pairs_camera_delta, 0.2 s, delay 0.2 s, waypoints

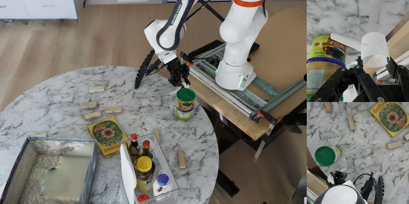R 156 -76 1366, 50 79 36, 54 -61 57, 47. Camera 1018, 0 -68 -73

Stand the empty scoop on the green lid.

position x=-4 y=-63 z=-113 rotation rx=+0.9 ry=-1.8 rz=-0.1 grip=-40
